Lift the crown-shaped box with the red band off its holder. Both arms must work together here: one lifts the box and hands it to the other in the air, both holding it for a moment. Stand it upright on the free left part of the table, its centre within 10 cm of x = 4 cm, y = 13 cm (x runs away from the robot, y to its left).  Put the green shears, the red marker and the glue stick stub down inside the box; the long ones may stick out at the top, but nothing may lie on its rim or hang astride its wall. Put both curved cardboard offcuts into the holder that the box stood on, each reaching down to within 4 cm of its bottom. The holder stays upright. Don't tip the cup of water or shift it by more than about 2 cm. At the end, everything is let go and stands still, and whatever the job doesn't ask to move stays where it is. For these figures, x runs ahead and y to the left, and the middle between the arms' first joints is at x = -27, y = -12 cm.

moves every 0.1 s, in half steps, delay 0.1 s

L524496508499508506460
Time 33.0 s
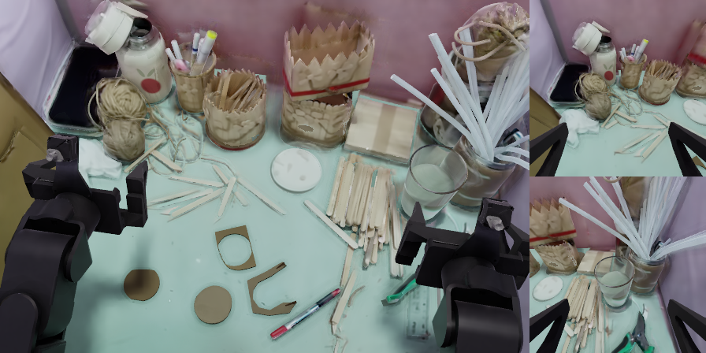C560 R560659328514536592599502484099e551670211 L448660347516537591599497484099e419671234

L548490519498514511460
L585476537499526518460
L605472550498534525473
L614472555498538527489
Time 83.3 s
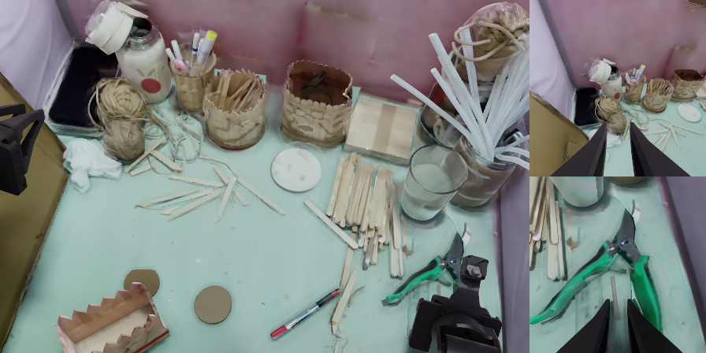C560 R564700310517576562597500474017e552669203 L432635349532535588594500466022e409667245

R496518501
R494514499
R494510501
R494510501
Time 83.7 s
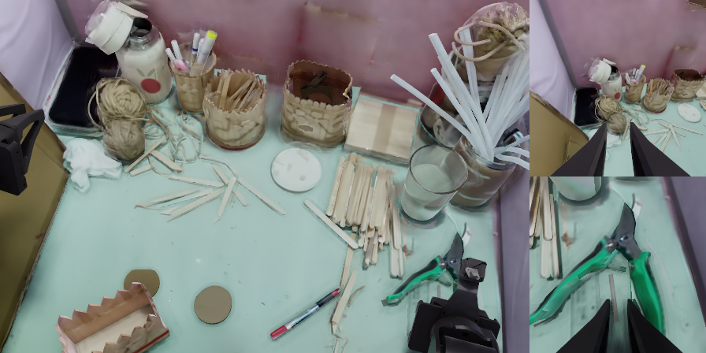C560 R564701310517577562596499474017e552669203 L432635349532535588594500466022e409667245

R494510501
R494508501
R496506501
R498506500
R498502500500500500483
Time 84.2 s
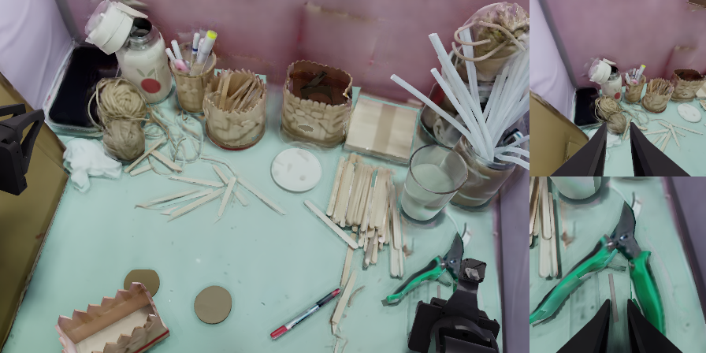C560 R564702310517577562596499474017e552669203 L432635349532535588594500466022e409667245

R498500500500500500483
R498500500498500500495
hold
hold
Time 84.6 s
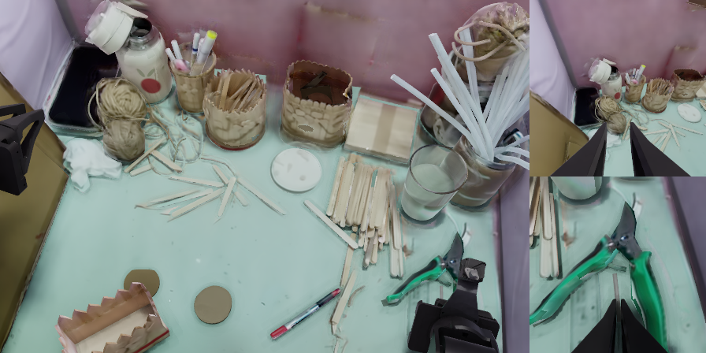C560 R564702310517577562597499474005e552669203 L432635349532535588594500466022e409667245

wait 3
R498484502
R498466500
R486442502504500497496
R475420508510498496496
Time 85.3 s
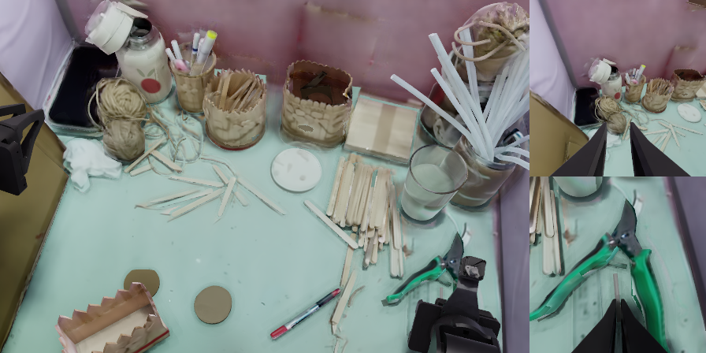C560 R564699309517579559596498474005e551669203 L432635349532535588594500466022e409667245

R419438513518490497496
R371466514524486496496
R335492504519480503496
R336506488512478502497
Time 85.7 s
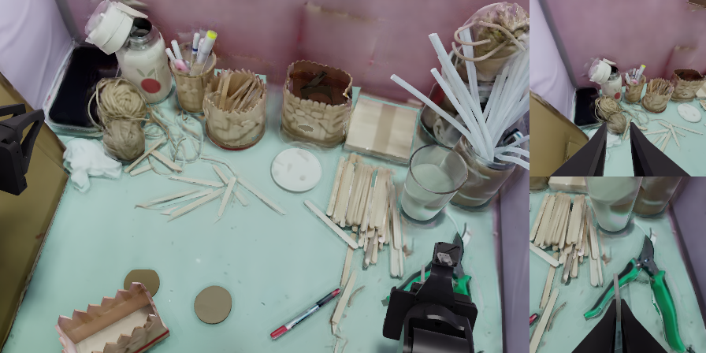C560 R550689313518569570598496478005e545670203 L432635349532535588594500466022e409667245

R352490485510468498497e483498480
R350482483506456501497e509498493
R358466476502442500497
R373466467498436498497
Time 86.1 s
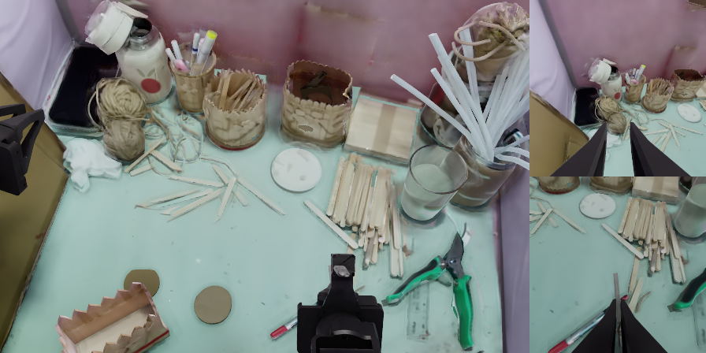C560 R520687312500566576600497503004e540671202 L432635349532535588594500466022e409667245

R387456467496430501497
R398452472494430499497
R414440483499430496497
R412444482498430498497
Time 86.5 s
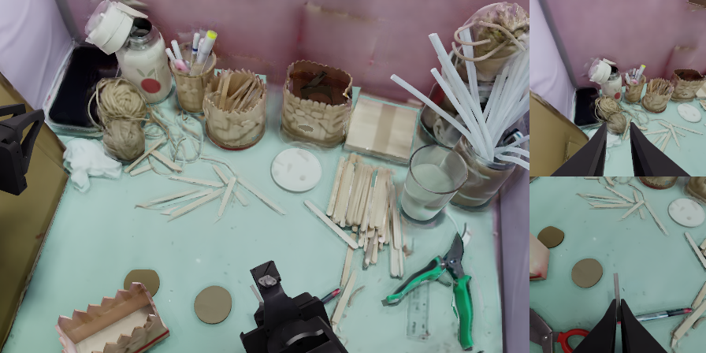C560 R497681304465571561587499550004e549670209 L432635349532535588594500466022e409667245

R418456481497430496497
R420464482499430494497
R425480486500430490497
R427490487500430488497e528464639
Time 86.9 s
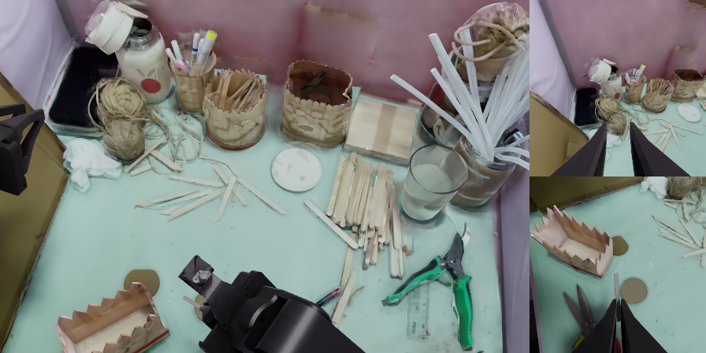C560 R479671300441572535551499586004e555668230 L432635349532535588594500466022e409667245

R432498493504430485497e523450646
R441506499509430482497
R448516502509434482497
R446520505509434482497
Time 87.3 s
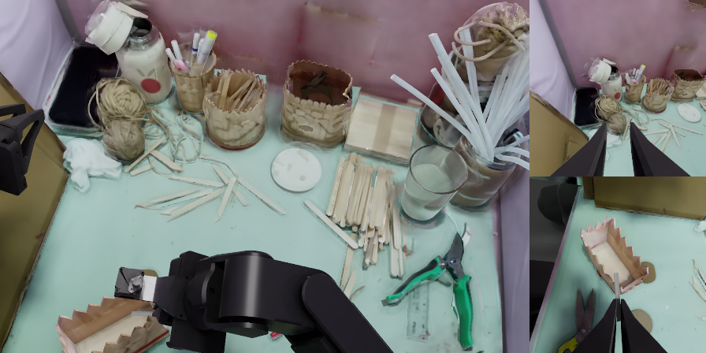C560 R467669298437577508503491600004e558659257 L432635349532535588594500466022e409667245

R440510503510438486497e467422627
R446508506510446488497e462418615
R470512503508460487497
R474512500503474491497
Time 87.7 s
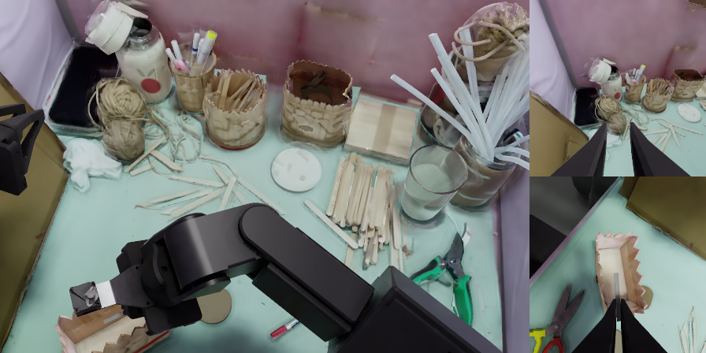C560 R457670300445583492462484591004e553646279 L432635349532535588594500466022e409667245

R481508493497486496497
R491504497
R497502496
R497502494
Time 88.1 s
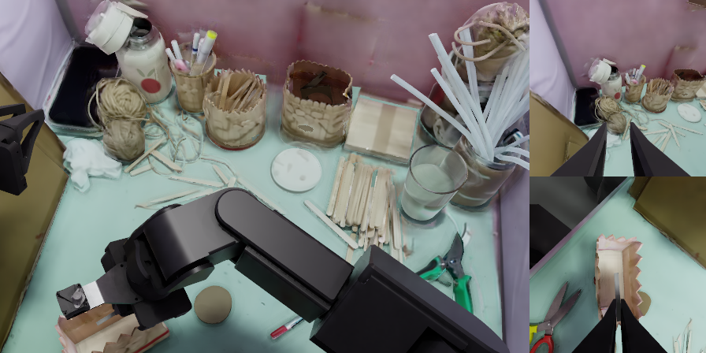C560 R455671300448584488454484587004e549643283 L432635349532535588594500466022e409667245

R497502494
R497502494
R497500496
hold
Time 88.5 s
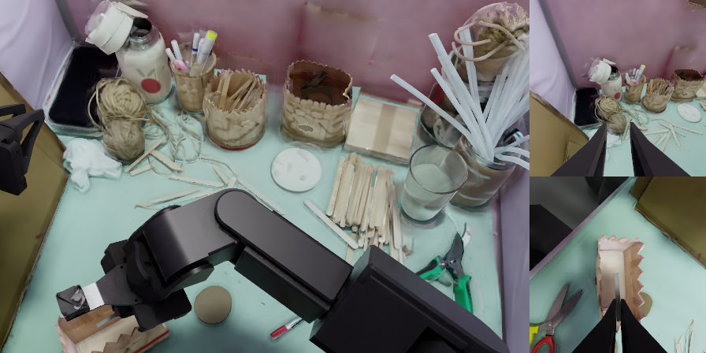C560 R455672300448584487454485587004e549642283 L432635349532535588594500466022e409667245

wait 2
R496510499505500495497
R492520499508500489497
R488538498513502478497
R484550499516502471497e466486517
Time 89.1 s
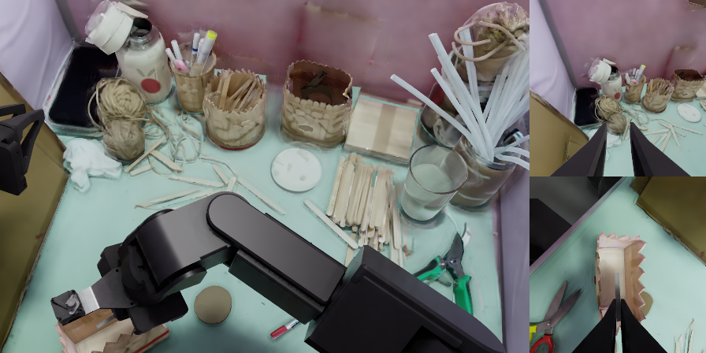C560 R454674300453588490453485587004e547642284 L432635349532535588594500466022e409667245

R485556496514502475497e468486517
R492556503515500477497
R497552505511502480497
R492550501507504483497
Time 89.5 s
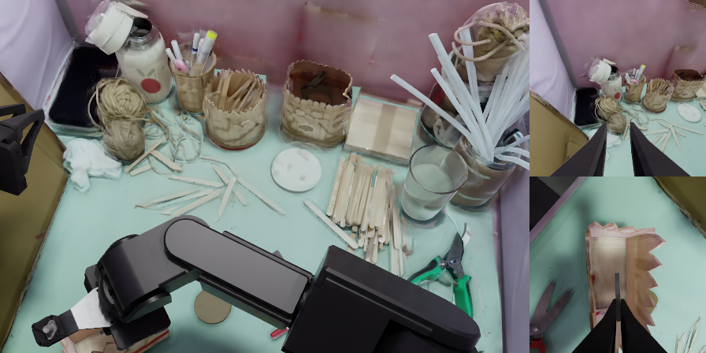C560 R452684300468595500452484586004e541640287 L432635349532535588594500466022e409667245

R493536495504502489497e481494507
R497530492503502493497e489490508
R504518497503498495497
R506504509
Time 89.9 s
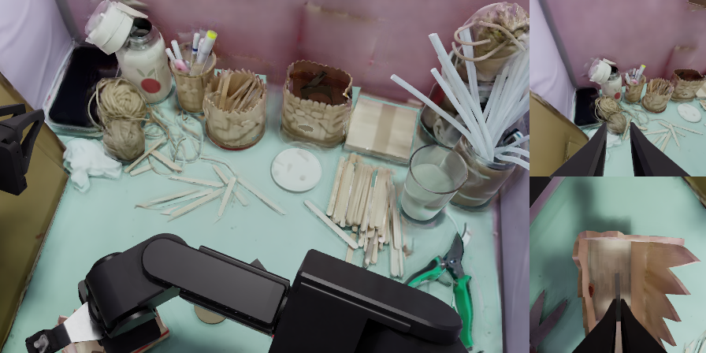C560 R450690299475597503452485586004e538640288 L432635349532535588594500466022e409667245

R505502507
R505502505
R505504503
R502502502
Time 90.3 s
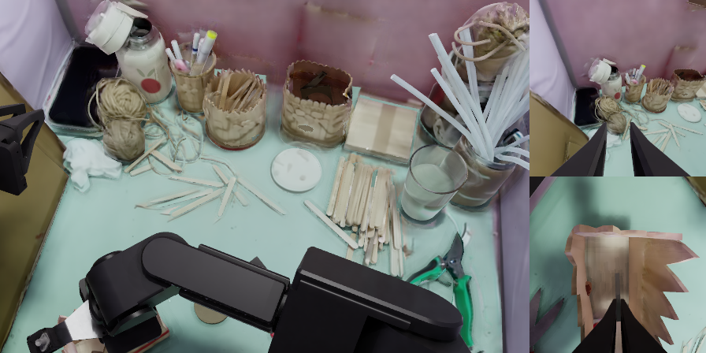C560 R450690300475597504452484586004e538639288 L432635349532535588594500466022e409667245

R502502502
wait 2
R502502500500502498514
R500500500500500500508
R500502498498500500506
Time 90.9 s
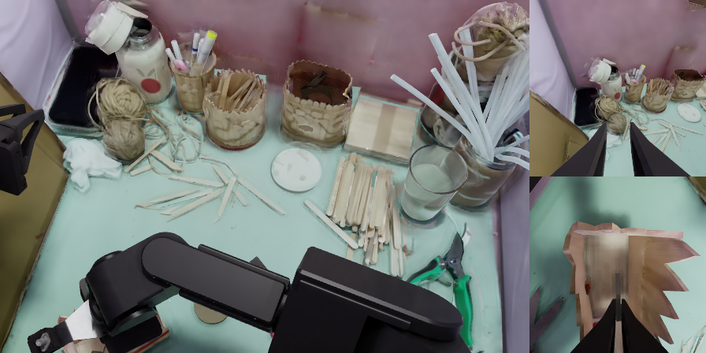C560 R450690300475597505452484586009e538639288 L432635349532535588594500466022e409667245

hold
hold
hold
R502486498497500505500
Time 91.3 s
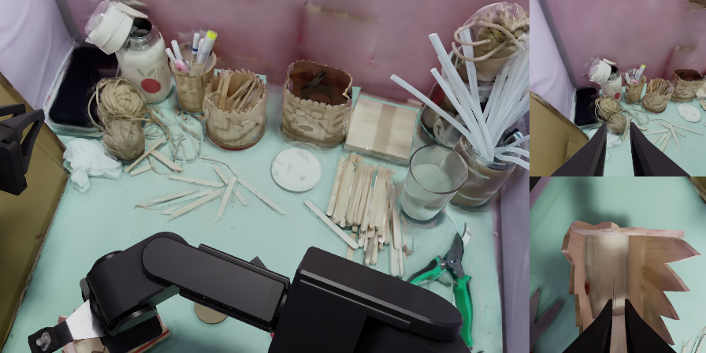C560 R450691300475597504452484586012e538639288 L432635349532535588594500466022e409667245

R503472495495500509500
R503448493492498515500
R510430498489498520500e541474516
R513424508490498526500e551470516
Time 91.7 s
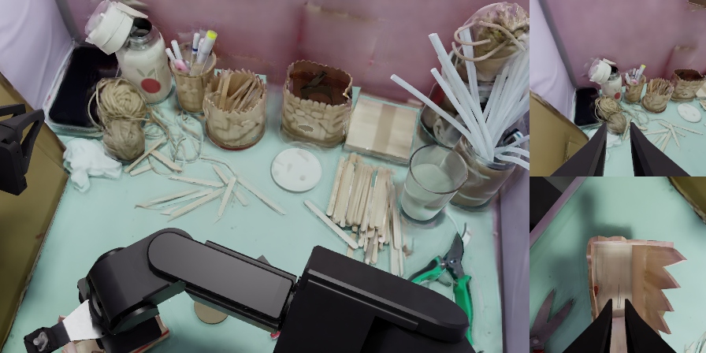C560 R450686297469595497452487587012e540639288 L432635349532535588594500466022e409667245

R516422510489496532500
R525436502496522529500
R536448509507548521500
R538464486513556516500
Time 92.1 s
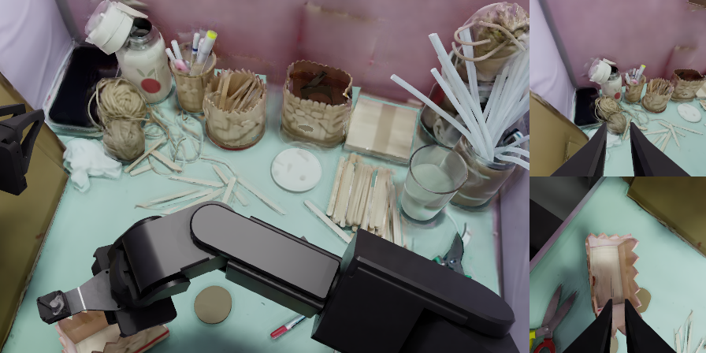C560 R454673301453588499465482592012e550638287 L432635349532535588594500466022e409667245

R532478475514560512500
R526474476516560512500
R531474481516562512500e508558422
R538482484514562512500e504554420
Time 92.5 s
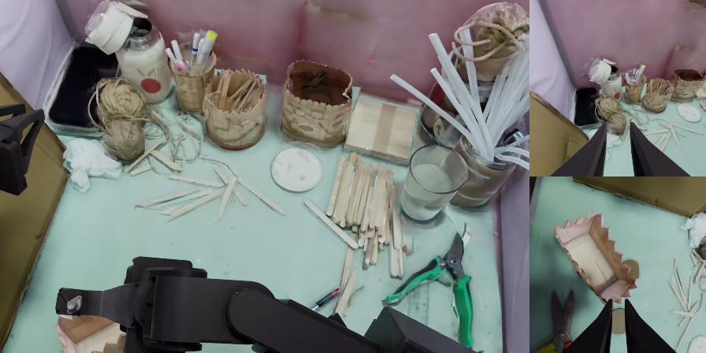C560 R461670302457584533512470595012e556651271 L432635349532535588594500466022e409667245

R546494483514560510500
R547510474510562515500
R551516478509562517500
R562528484509562521500
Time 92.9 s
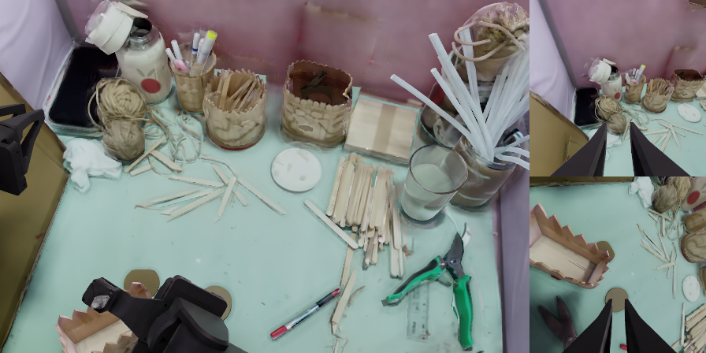C560 R471669302473575560556461573012e555662253 L432635349532535588594500466022e409667245

R572538493510564523500
R580554493507564521500e484534361
R580560495507564521500e471526367
R581568497502566524500
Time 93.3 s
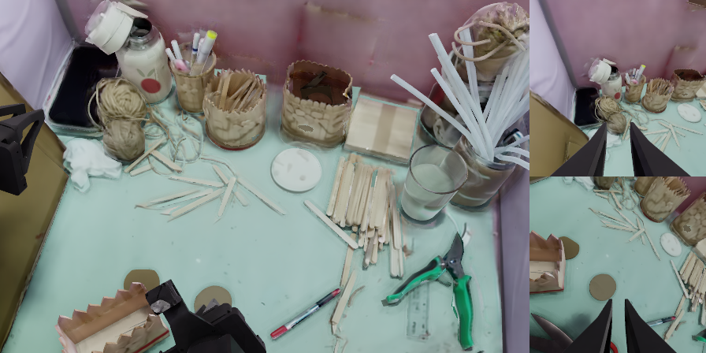C560 R486675302493565576587468536012e552669231 L432635349532535588594500466022e409667245

R567560503506566525500
R567556512508568525500
R562562506504566524500
R556562505499560522500
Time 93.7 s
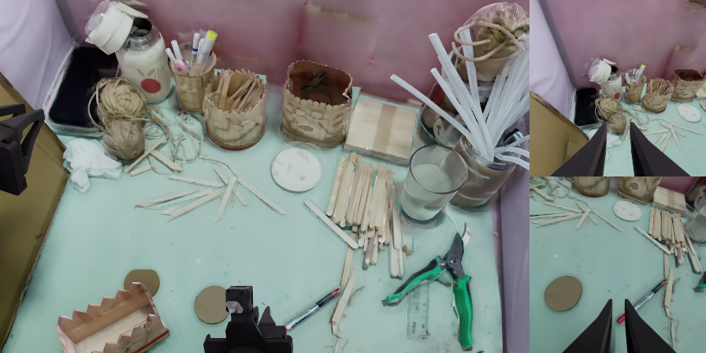C560 R501684304518559579598485489012e543672215 L432635349532535588594500466022e409667245

R550556506501554520500
R537542504501538516500
R526532498498526511500
R514518496497514507500e497500509
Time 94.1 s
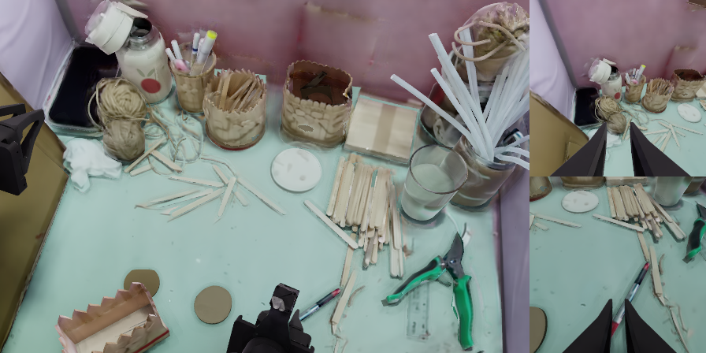C560 R510692306535559572591497458012e534672213 L432635349532535588594500466022e409667245

R501510496497506505500e501500508
hold
R497498505
R497498505
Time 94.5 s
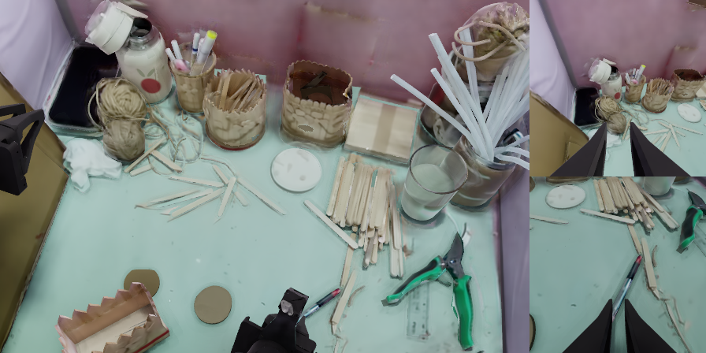C560 R511694304538561569588499453012e533672213 L432635349532535588594500466022e409667245

R497498505
R499498504
hold
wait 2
R503508506500496500526
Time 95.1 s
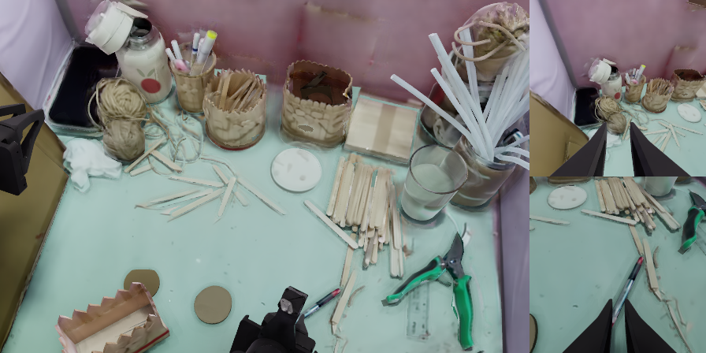C560 R511694305537562569588499453012e533672213 L432635349532535588594500466022e409667245

R506518511500494500526
R513524506501496496515
R514530500
R510530496e518500511
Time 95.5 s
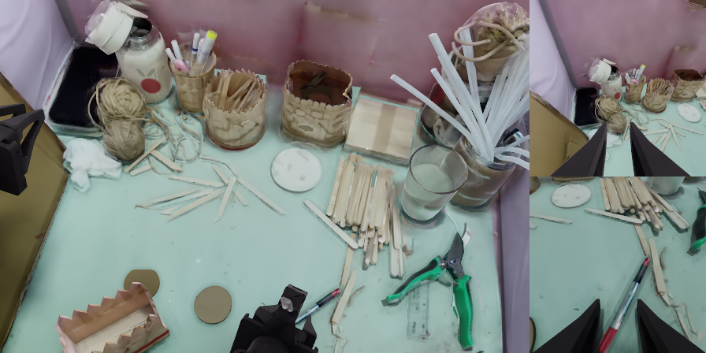C560 R510697307535561571590501456037e535672215 L432635349532535588594500466022e409667245

R509526494e518500513
R508514501
R506512499
R504508497
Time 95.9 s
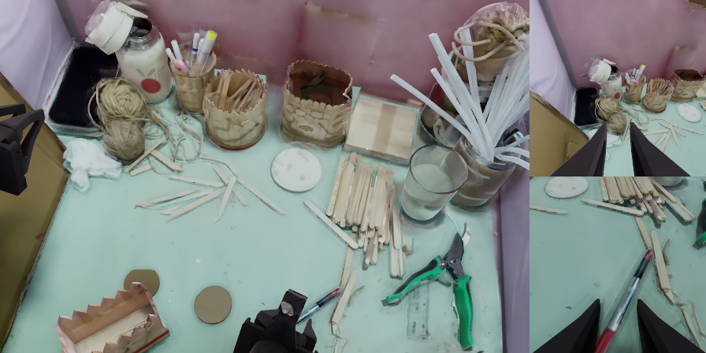C560 R511701306535561571590500456037e536672216 L432635349532535588594500466022e409667245

R506504497
R506504497
R506504497
R506504497
R506504497
R506504497
R506504499
R506504497
R506504497
R504504497
R502502498
R502504498
R502502498498500500464
R502502498498500500464
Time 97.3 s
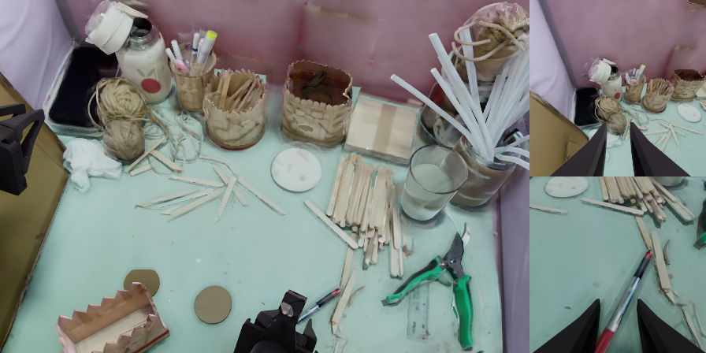C560 R511701307535561571590500456030e537672216 L432635349532535588594500466022e409667245

R502500498500502500478
R502500498500502500491
R500500500500500500491
R500500500500500500491
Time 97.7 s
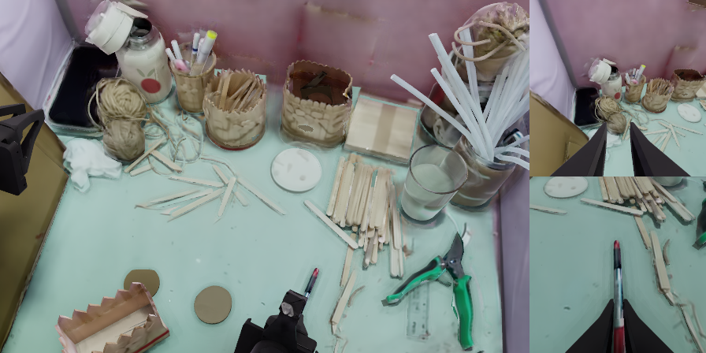C560 R511701306535561571590500456010e537672216 L432635349532535588594500466022e409667245

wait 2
R500484502
R500470500
R477442508497486496491
R450418516497470492491
R418408533498450488491
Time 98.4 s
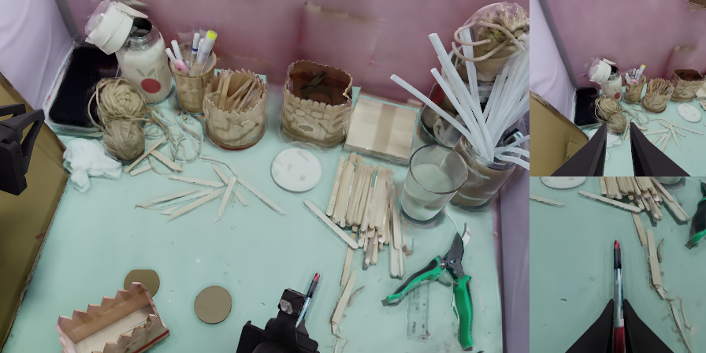C560 R510698305534565568592493461010e539672218 L432635349532535588594500466022e409667245

R407412537496440485491e526494577
R406420533494438485491
R410418533496436488491
R413420526497434494491
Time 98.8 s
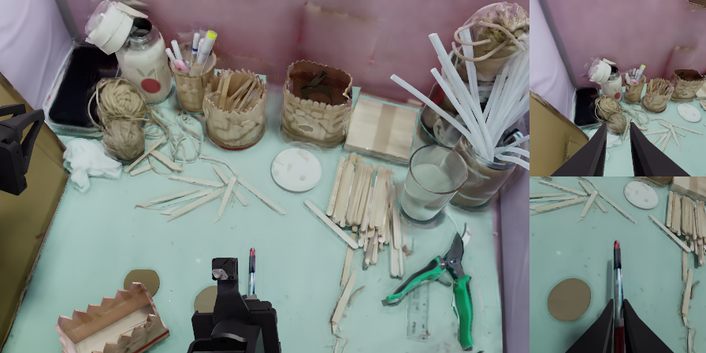C560 R493687310512570570598479504010e544670231 L432635349532535588594500466022e409667245

R416422519496434499491
R425426514496434503491e526474577
R427426512497434507491e524470575
R438432506496436511491
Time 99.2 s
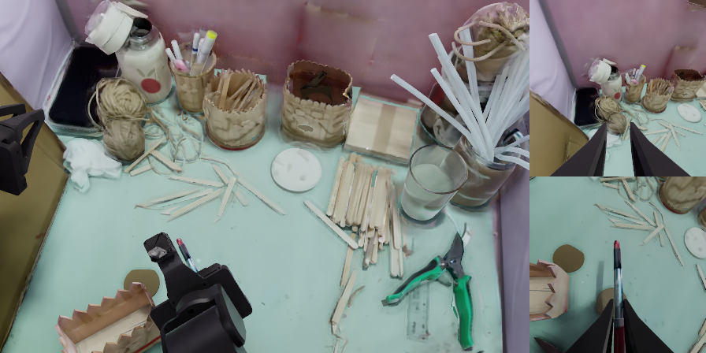C560 R476678311481577560583480552010e551665248 L432635349532535588594500466022e409667245

R450432516500438510491
R460438514501438508491
R459448509499438506491
R471464509500438502491
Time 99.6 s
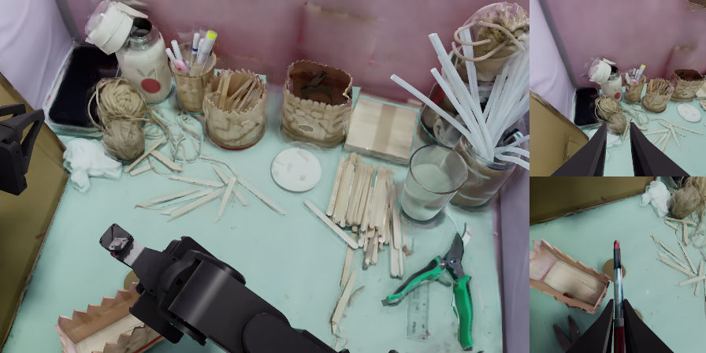C560 R464669309451578538550490586010e557657263 L432635349532535588594500466022e409667245

R479476507500438498491
R490490502503438493491
R491498495505436491491
R498508488504434489491
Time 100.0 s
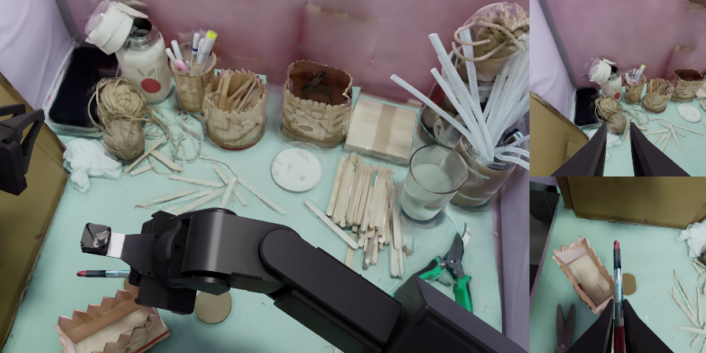C560 R460665308439578510504490599010e561644278 L432635349532535588594500466022e409667245

R505512491508436489491
R502512489506444489491
R498510486505448491491
R486500486503460495491
